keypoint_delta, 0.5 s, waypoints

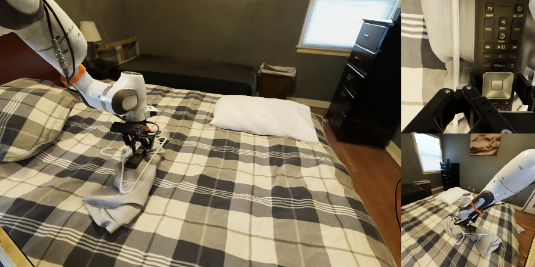R -244 565 721, -2 100 -7, -98 -1 17, 50. Camera 660, 2 53 85, 100 -4 0

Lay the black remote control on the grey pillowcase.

R500510496459501506538501493
